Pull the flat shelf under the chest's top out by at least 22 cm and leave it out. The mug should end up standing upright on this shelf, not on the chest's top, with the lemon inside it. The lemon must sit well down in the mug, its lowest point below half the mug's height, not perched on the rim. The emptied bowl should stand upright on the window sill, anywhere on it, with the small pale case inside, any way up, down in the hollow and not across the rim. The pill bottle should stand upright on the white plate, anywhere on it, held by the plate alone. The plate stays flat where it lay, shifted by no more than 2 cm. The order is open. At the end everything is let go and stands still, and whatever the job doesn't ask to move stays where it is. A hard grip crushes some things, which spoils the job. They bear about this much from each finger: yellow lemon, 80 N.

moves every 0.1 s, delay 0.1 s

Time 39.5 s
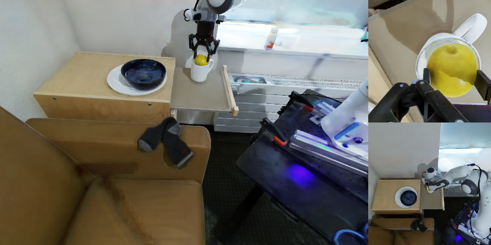C546 R531600454500600497591499458058e604462397

R498508505
R499506505
R499506505
R499505505
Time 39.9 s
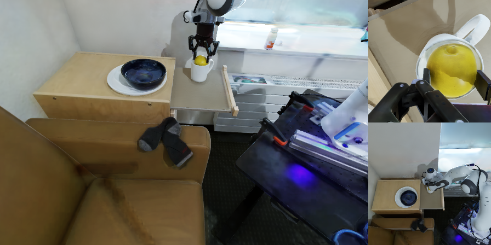C546 R531602454500600498591499458058e603463398

R499504503
R500502502
hold
hold
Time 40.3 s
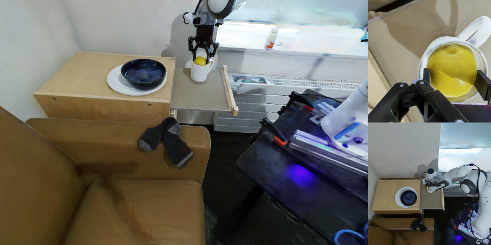C546 R531603455500600500591500458058e603463399

hold
R500500500500500500514
R500500499499500500509
R500487499499500500509
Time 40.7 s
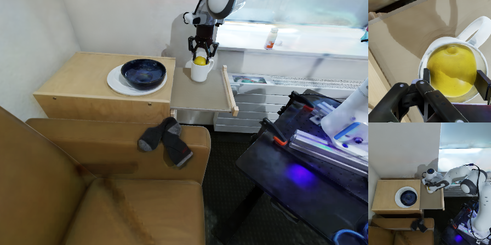C546 R531603455499600500591500458061e603463399

R500473499499500500506
R500500500500500500500
R500500500
R502504496
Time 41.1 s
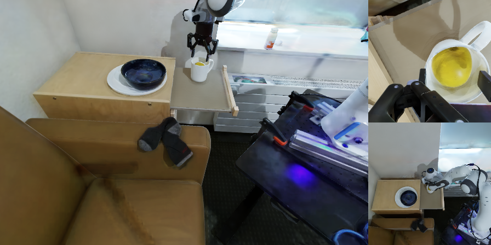C546 R530601457499600501590502457067e603463398

R502505496
R501504496
R501504496
R501503496
R501503496
R501503497
R501502497
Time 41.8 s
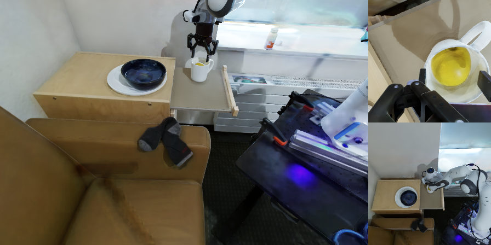C546 R530602457499600501590501457067e603463399

R501501498
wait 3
R500485499
R500472499
R493460491501500501500
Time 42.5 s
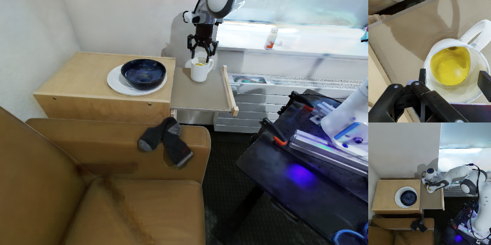C546 R530602456499600501591501458067e603463398

R488451482501500502500
R475458463501500505494
R466470445501501507494
R458483430502501508490
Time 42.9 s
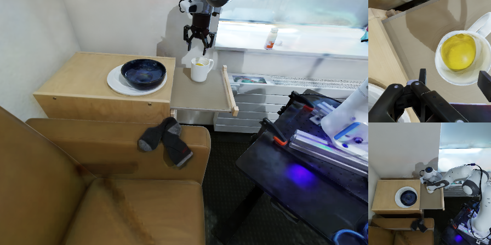C546 R522590452496600503591505459061e603458393

R452492423503501510495
R451495423503501511491
R451495426504501511495
R458494436504501509492
